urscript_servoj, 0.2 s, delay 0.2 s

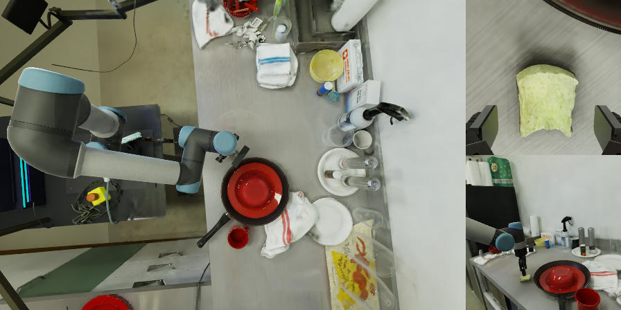R joints -195 -77 112 -125 -90 25, 536 -1 68, 0 0 -100, -64 -77 0, 68. Camera 555 -81 1046, 0 6 -100, 100 -7 0
servoj([-3.3964, -1.3355, 1.9533, -2.1887, -1.5725, 0.4447])
rq_move(52)

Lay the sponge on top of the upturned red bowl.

servoj([-3.3988, -1.2908, 1.9825, -2.2612, -1.5725, 0.4506])
rq_move(50)
